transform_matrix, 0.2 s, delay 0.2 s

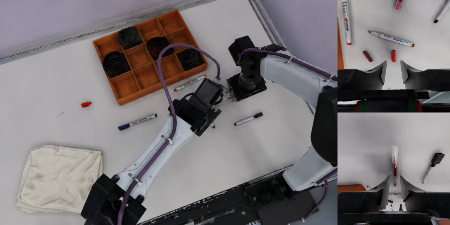R 336 -307 21, 0 -21 -98, -100 -1 0, 32. L 287 -131 42, 17 -33 -93, -89 -45 0, 42. Camera 152 4 755, 26 -9 -96, -34 -94 0
right matrix: 0.008 -1.000 -0.001 0.336 -0.978 -0.008 -0.207 -0.307 0.207 0.003 -0.978 0.021; gripper: 0.032
left matrix: 0.419 -0.892 0.167 0.287 -0.827 -0.451 -0.334 -0.131 0.374 0.001 -0.928 0.042; gripper: 0.042

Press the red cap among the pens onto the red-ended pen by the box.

right matrix: -0.006 -1.000 0.009 0.345 -0.980 0.004 -0.201 -0.308 0.201 -0.010 -0.979 0.057
left matrix: 0.414 -0.893 0.175 0.287 -0.823 -0.450 -0.346 -0.135 0.388 -0.001 -0.922 0.018; gripper: 0.043
